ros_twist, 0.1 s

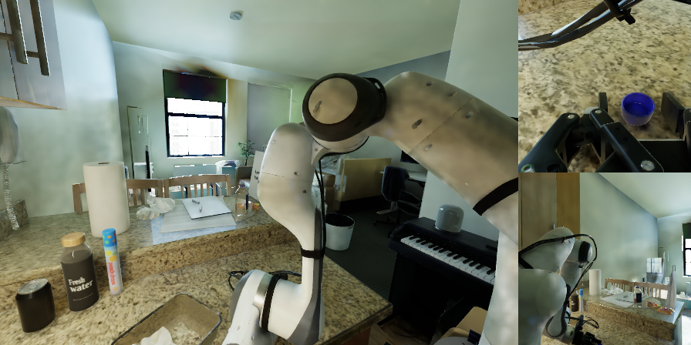R 461 109 12, 61 -70 -38, -75 -66 0, 56. Camera -10 465 540, 85 -49 -19, -49 -87 3

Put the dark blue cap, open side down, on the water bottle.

twist: {linear: {x: 0.000, y: 0.000, z: 0.000}, angular: {x: 0.00, y: 0.00, z: 0.00}}
gripper: {position: 0.052}
